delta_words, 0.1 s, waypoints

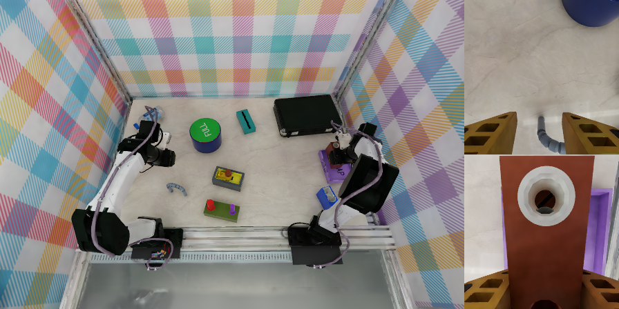R 450 889 486, 1 95 31, 100 -4 9, 40. L -274 798 441, 5 93 37, 99 -1 -12, 37. Camera 967, -1 87 50, 100 1 0

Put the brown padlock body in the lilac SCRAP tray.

R left 5 up 9 near 13 tipnear 6 cw 1 tipleft 2 close 39 L right 0 tipleft 1 open 1
